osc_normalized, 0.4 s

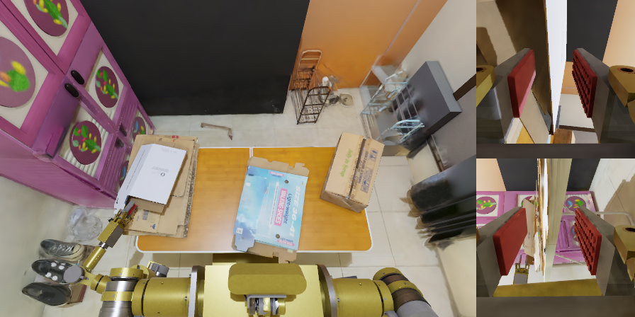R 84 -205 2, 80 59 -10, -8 -7 -99, 40. L 367 591 131, 91 -39 -16, 14 -7 99, 30. Camera 54 49 1323, 43 2 -90, 0 -100 -2

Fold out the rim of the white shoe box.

[0.063, 0.043, 0.003, 0.012, -0.014, -0.002, 0.01, 0.067, -0.031, -0.012, -0.002, 0.003, 0.000, 0.24]
